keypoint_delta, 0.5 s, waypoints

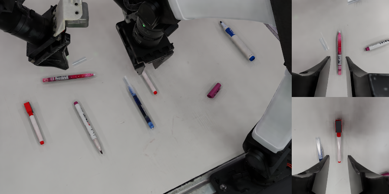R 3 643 470, -16 93 33, 89 0 45, 34. L -172 619 471, 63 77 11, 13 3 -99, 29. Camera 703, 0 86 52, 100 0 0

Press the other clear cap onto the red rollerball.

R501470499495499499503500503 L504528504500500488499503497
